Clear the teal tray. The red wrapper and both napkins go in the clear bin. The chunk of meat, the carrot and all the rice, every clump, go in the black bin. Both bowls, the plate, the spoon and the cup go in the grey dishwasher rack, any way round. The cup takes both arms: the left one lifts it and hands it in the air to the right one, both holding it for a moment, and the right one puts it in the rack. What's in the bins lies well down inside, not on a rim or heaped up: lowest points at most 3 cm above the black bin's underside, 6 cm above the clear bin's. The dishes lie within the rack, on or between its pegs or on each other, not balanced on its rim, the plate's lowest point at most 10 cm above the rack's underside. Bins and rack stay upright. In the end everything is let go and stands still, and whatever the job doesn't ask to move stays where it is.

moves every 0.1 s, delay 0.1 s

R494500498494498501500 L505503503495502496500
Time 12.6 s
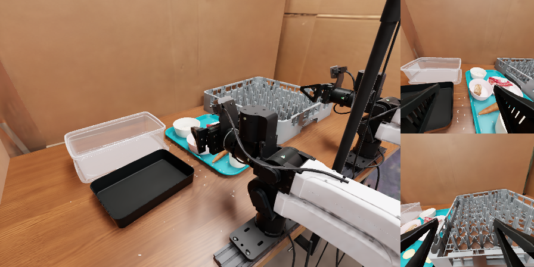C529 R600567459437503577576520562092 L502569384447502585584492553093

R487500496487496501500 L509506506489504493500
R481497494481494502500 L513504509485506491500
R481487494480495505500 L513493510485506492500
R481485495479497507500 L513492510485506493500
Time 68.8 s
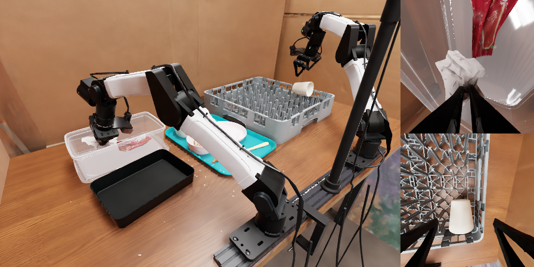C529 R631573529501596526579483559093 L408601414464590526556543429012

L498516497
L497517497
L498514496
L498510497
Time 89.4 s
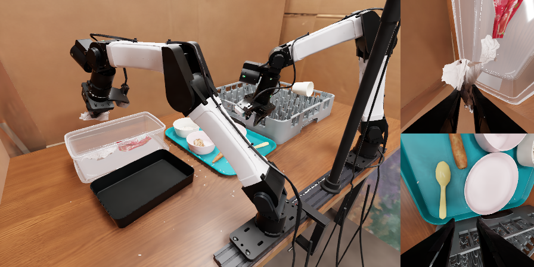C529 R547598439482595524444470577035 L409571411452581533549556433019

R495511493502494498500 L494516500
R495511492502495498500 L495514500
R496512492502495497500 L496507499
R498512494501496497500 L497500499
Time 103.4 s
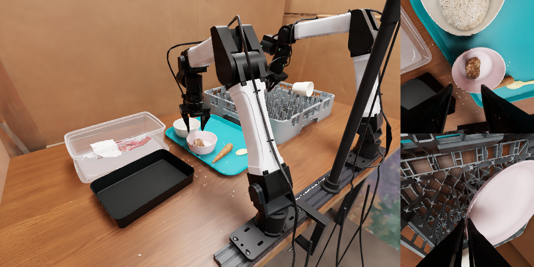C529 R577583491492596528459471586003 L493595424500600502596500528050

L509498501501496500500
L508500501500496500500
L507499500500497500500
L505497500
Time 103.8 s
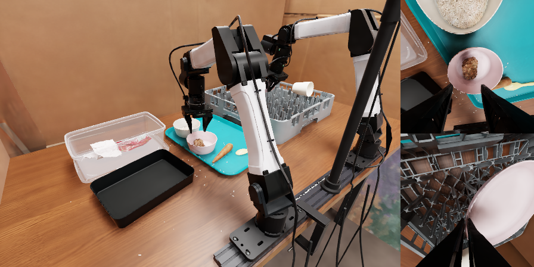C529 R577583491492596528459471586003 L495596425500600502595499531050

L504497500
L503497500
L503497500
L503497500
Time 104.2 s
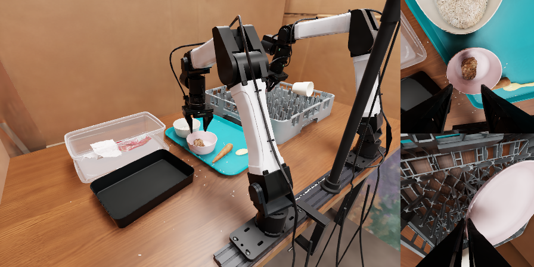C529 R577583491492596528459471586003 L495596425500600502595499532050

L503497499
L502497499
L501496500
L500495501
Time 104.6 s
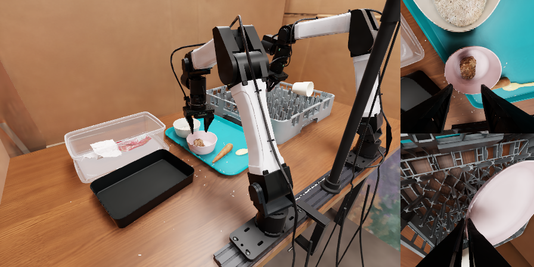C529 R577583491492596528459471586003 L496596424500600501595499532050

L499495501
L499495501
L499496501
L499498501
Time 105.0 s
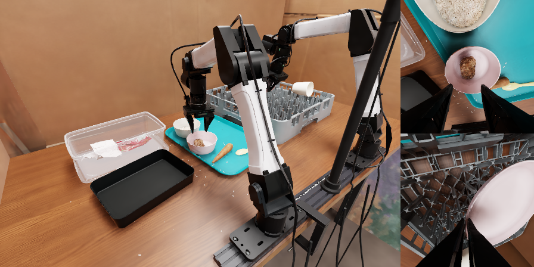C529 R577583491492596528459471586003 L496595424500600502595499533050

hold
hold
R501515500 L500512501
R501528500 L501523502
R503529498 L502524499499499500500
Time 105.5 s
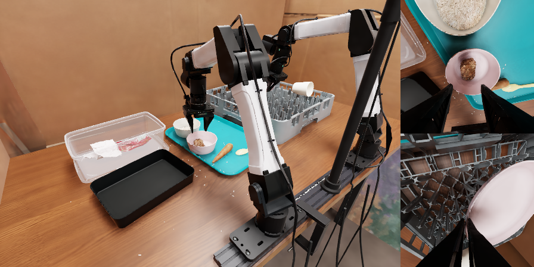C529 R576584493490595530459469586003 L496596425499600504595500533050

R505528494498500497498 L503527496
R503523497 L502528498
R503523496 L503530496497499499500
R504518495 L503530496496499498500
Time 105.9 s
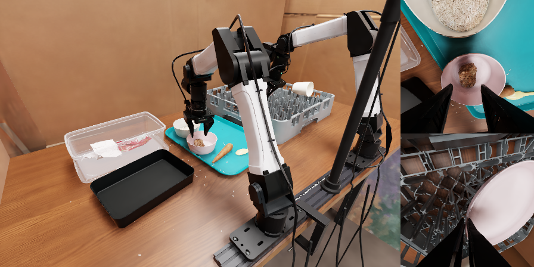C529 R577591493491595530459469586003 L496602426498600506594500533050

R504513495 L503529494495500498500
R503509496 L503529495495500498500
R502507497 L503530494494500498500
R503508497 L503528493494500498500
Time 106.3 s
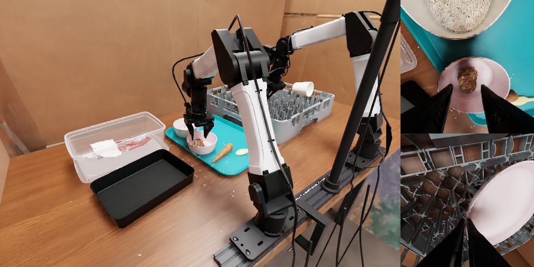C529 R577593492491595529459470586003 L496605427498600507594500534050

R503508497 L503528493494500498500
R502506497 L503527493495500498500
R502504496 L503528493495500498500
R502504496 L503526493494500498500
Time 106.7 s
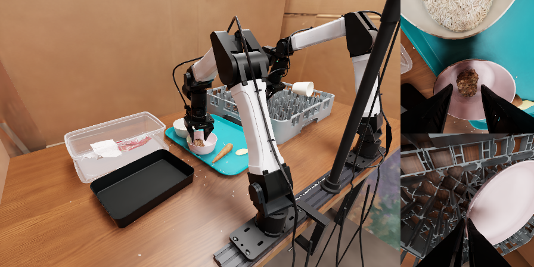C529 R577594492491595529459470586003 L496607427498600508594500534050

R502504496 L503523493494500498500
R503503496 L503521493494500498500
R503503497 L503519494495500498500
R502502498 L503519494495500498500
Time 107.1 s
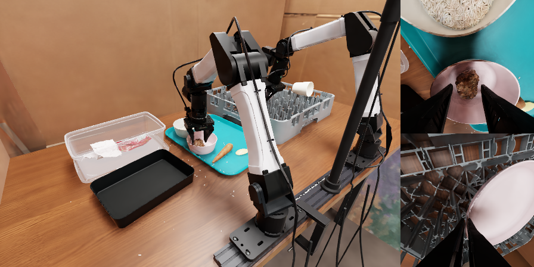C529 R577594492491595530459469586003 L496609426498600507594500534050

R502501498 L503519494495500498500
R502501498 L502516495496500498500
R502501498 L501510496
R502501498 L500503499
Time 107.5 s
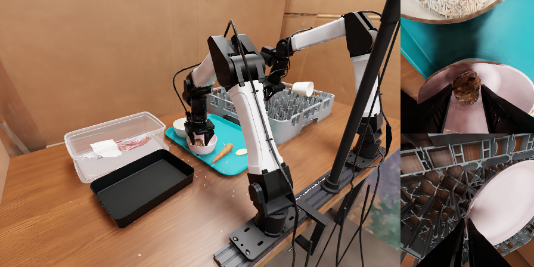C529 R577594492491595530459469586003 L497613425500600503594499534050

R502501498
hold
hold
hold
R500501499499500500526 L500500500500500500460
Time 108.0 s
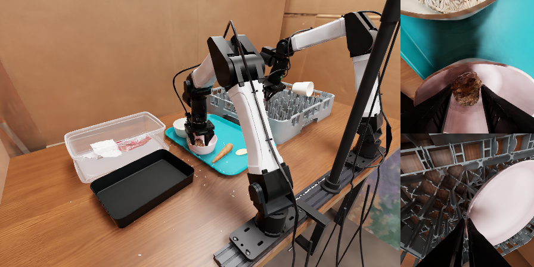C529 R577595492491595530459469586003 L497613425500600503594499534050

R500500499499500500526 L500500500500500500460
R496497504501500502516 L500500500500500500467
R492493508503500503500 L500500500500500500466
R493493508503500503500 L500500500500500500466
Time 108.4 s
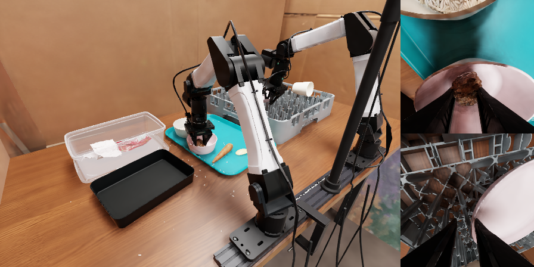C529 R580597490495596526458474587028 L497613425500600503594499534034

R493493507503500503500
R494481505503500503500 L500491500
R496469503 L500481500
R499454500 L499465502
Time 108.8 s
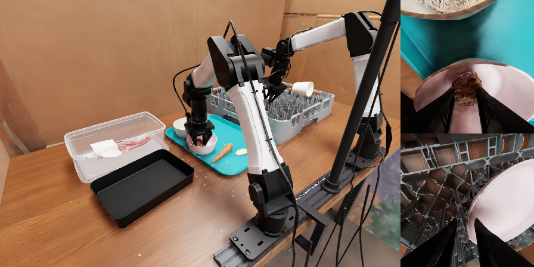C529 R578594491493596528459472587028 L497613424500600502594499534034

R500444499 L497451507503500502490
R498440500503500503500 L494446512506500503490
R498441501504500503500 L495447512507500503490
R498461501503500503500 L495457511507500504490
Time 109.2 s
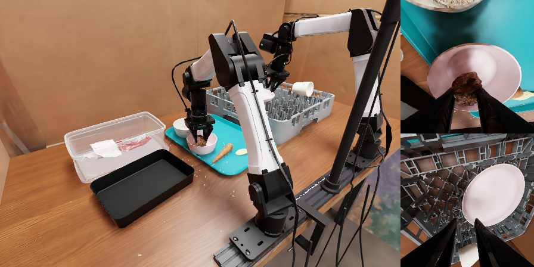C529 R579579490494596527459473587028 L497606423502600496594499533034

R498480501502500502500 L496467510507500504490
R500494499 L497475508506500503490
R500497498 L497477507506500503490
R500497499 L497477507506500503490
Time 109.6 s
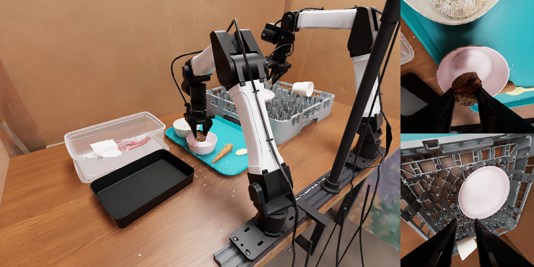C529 R578572491492596529459471586028 L497602424502600498594499533034

R500498499 L498479507506500503490
R500498499 L498486504504500502490
L500495501
L500501500
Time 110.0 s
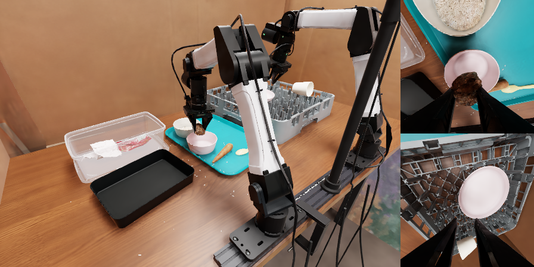C529 R578572491492595529459471586028 L496596426499600504594500533034

L500502499
L500502499
L500502499
L500502499
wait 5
R492502493499505502500 L490501488
R484505486498509504500 L481500477
R482507483497511505500 L479500472
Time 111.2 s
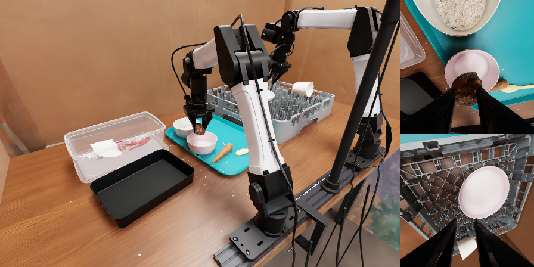C529 R577572490492596529461471587028 L496596425499600503594500533034

R481511481496513505500 L473497467
R482514481494515505500 L471496467501503500490
R480515478494517505500 L469497465501504500490
R485513483495513504500 L478498474501504500490
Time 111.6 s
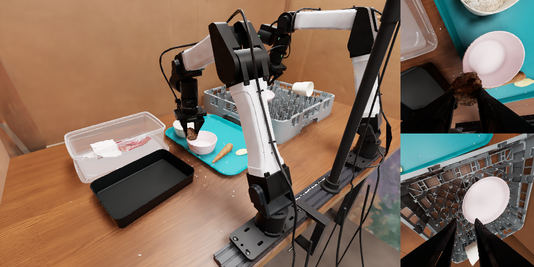C529 R571573485490596527472471592028 L488595415500600502594500535034

R485516483494514504500 L479500474501505500490
R484517483494515504500 L477500472501505500490
R480519479493516504500 L472500465501504500490
R485518482494512503500 L479500474501503500490
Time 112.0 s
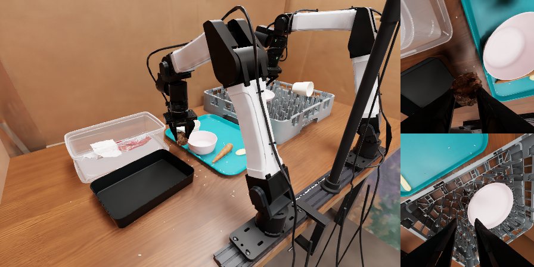C529 R565574480488596526486473595028 L480595406500600502594499534034

R486520483493513503500 L480500474501504500490
R485521483492515502500 L478500472501505500490
R481522480492516503500 L473500465501504500490
R485520484493512502500 L480500473501504500490
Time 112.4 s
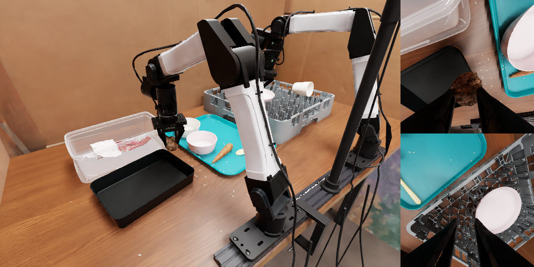C529 R560576474487596523500476597028 L472595397500600502594499534034

R486518484493513502500 L481501474501505500490
R486519483493515502500 L479501472501505500490
R481521480492516502500 L473501465501504500490
R486518484494512502500 L479501473501504500490
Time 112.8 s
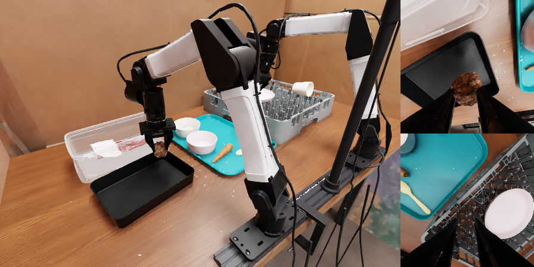C529 R555579469486597520513481597028 L465595388500600502595499533034

R486518486494513502500 L480502475501505500490
R485517485493515502500 L477504474501505500490
R482520481492516502500 L471505468502504500490
R485517485494512501500 L476505477502503500490
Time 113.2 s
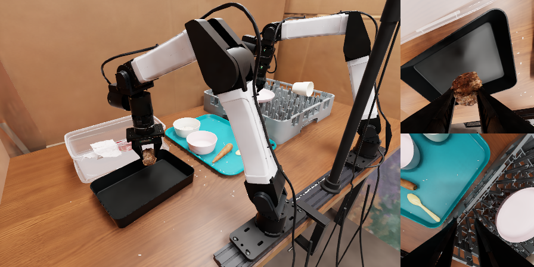C529 R550582465486597517525487596028 L458594379499600501595500532034

R484513486494513502500 L475509478501504499490
R482512486494514503500 L474513476501505499490
R478513483494516503500 L469516469501504498490
R482511487495512502500 L477513476501504499490
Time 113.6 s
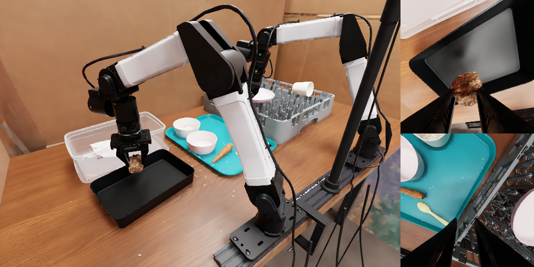C529 R545585459486598514538492592028 L450595370499600502595501531034

R478512484494516503500 L477513478501504499490
R474513481492520504500 L475514476501504499490
R468517474491523504500 L478513481501503499490
R465519471490525503500 L488512487501503498490
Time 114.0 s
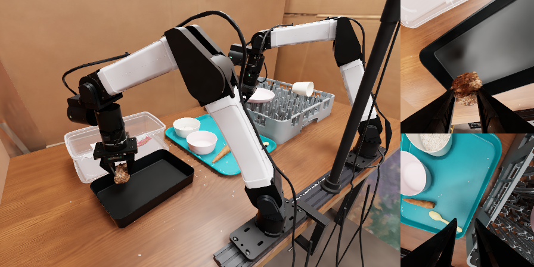C529 R539588454485598510551499586028 L443597362498600502595501530034

R465519471489526503500 L494509497501503499490
R466518472489527502500 L495508499501503499490
R478514480492521501500 L496508499
R480514482493519501500 L496508499
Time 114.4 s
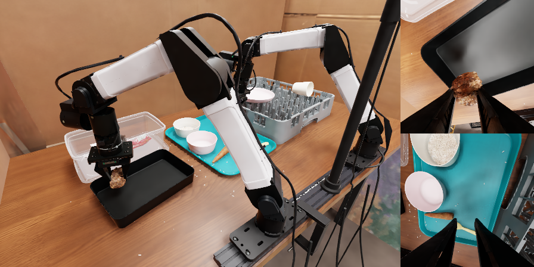C529 R527593444484599505569508572028 L442597361499600502596501528034

R482513484493517500500 L497507499
R481513483494515500500 L497504499
R484514484494513499500 L498502500
R491511489496509499500
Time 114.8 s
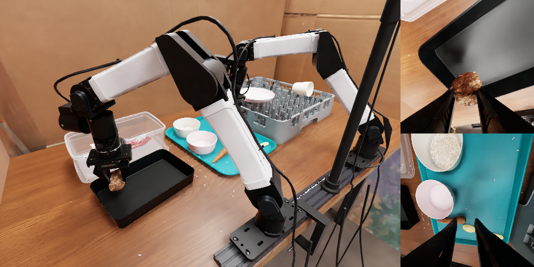C529 R521595439483599501580513559028 L441599360500600501596500527034

R492510491497508499500
R492509492498507499500
R492510491498506499500
R493511491497505498500
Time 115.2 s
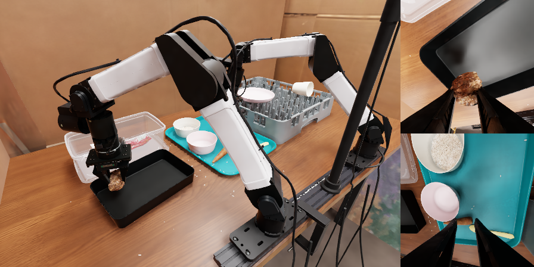C529 R518596436482598500584515552028 L441599360500600502596500527034

R493511492497505498500
R492511492498505499500
R493511492498505499500
R496509493499503499500
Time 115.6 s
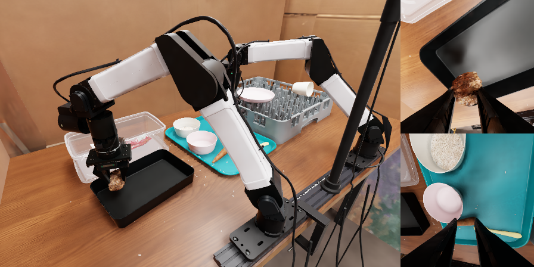C529 R516597434483598499587516548028 L441599361500600503596500527034

R497508496
R499508497
R499508498
R499508498
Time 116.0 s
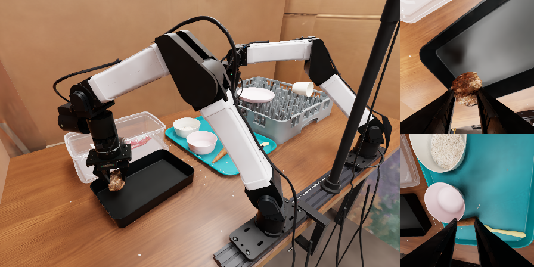C529 R515597434483598498587516546028 L441599361500600503596500527034

R499508498
R499508498
R499506498
R499503499
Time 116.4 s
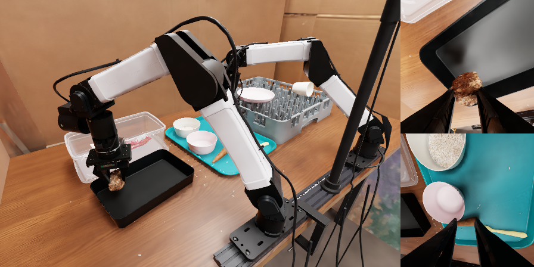C529 R515598433484599498588516546028 L441599361500600503596500527034

hold
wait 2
R495514500 L501513500500499500490
R492525499 L502524500
R493532498 L508531498500498497490
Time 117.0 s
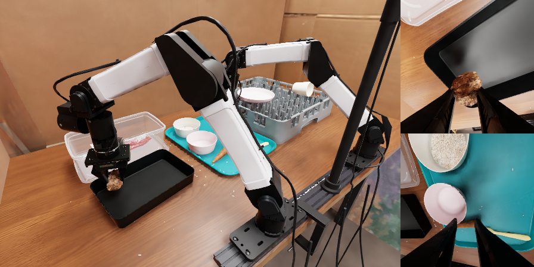C529 R513600433481598498587517546028 L439600361497600504596502527034

R499532497499500496500 L512532497499498495490
R501527498499500497500 L510526497499498496490
R501522499 L509521497499498497490
R502518499 L509517498499498497490
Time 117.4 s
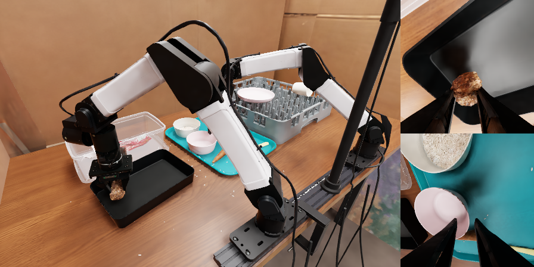C529 R510609433481598498587517546028 L439609361498600503596501528034

R503515499 L508514498499498497490
R504514499 L508510498499498497490
R504514498 L508507498
R504514498 L508505498
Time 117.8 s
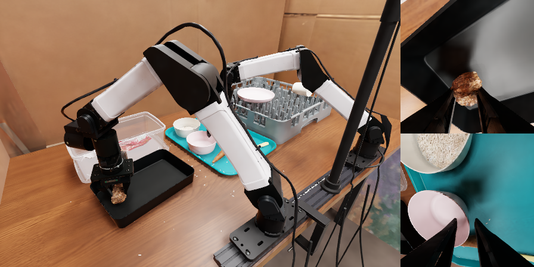C529 R509612433481598498587518546028 L439612361498600503596501528034

R504515498499500497500 L508505498
R504514498499500497500 L508505498
R504511499 L507505498
R503507499 L505503499
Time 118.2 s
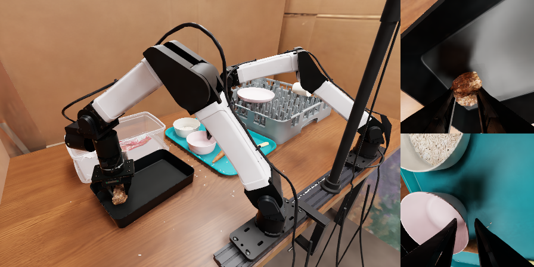C529 R509615433482598498587517546028 L440612361499600503596500529034

R503505499 L503501499
R503504499 L503501499
R503504499
R503504499
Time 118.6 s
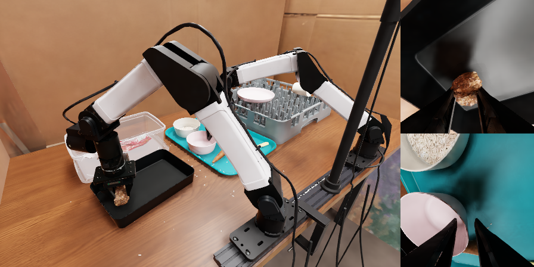C529 R509615433482598498587517546028 L441613360500600503596499530034

R503504499
R503504499
R502503499
R501502500
R501501500
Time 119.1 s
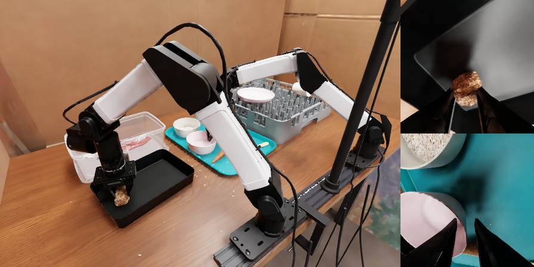C529 R510616433483599498588516546028 L442613360500600503596499530034

hold
hold
R500499500500500500472 L499499500500501501516
R500499500500500500472 L499499500500501501516
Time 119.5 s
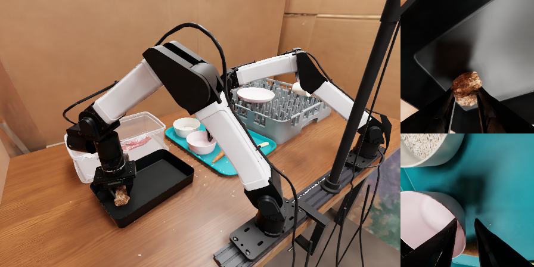C529 R510616432484599497588515546018 L442613360500600503595499530035

R499499500500500500492 L499499500500501501514
L499498500
L499498500
R500498501 L499498500
